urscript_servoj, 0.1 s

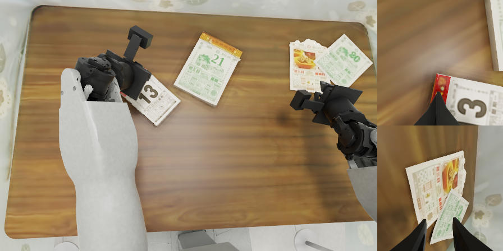R joints 22 -28 7 116 65 -34 37, 468 -321 68, 75 -20 -63, 61 -19 77, 29. L joints -1 -3 2 -101 -55 46 67, 553 147 54, 44 -34 -83, -61 -79 0, 0. Camera 279 123 634, 21 -14 -97, -12 -99 12
servoj([0.3808, -0.4947, 0.1274, 2.0254, 1.1424, -0.6012, 0.6463]) # right
rq_move(172) # right
servoj([-0.0195, -0.0558, 0.0418, -1.7679, -0.9582, 0.7993, 1.1738]) # left
rq_move(255) # left

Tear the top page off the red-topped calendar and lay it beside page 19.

servoj([0.3931, -0.4852, 0.1746, 2.0441, 1.1646, -0.5820, 0.5991]) # right
rq_move(169) # right
servoj([-0.0215, -0.0572, 0.0454, -1.7690, -0.9597, 0.8001, 1.1665]) # left
